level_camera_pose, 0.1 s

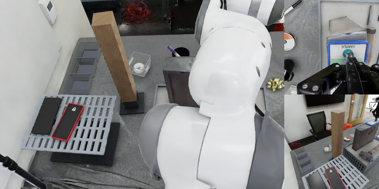R 230 693 589, -4 100 -3, -14 -4 -99, 1. Camera 1066, -13 81 57, 99 16 0
R558673397496600497486496401001

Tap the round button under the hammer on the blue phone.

R557676398495600500489499401000
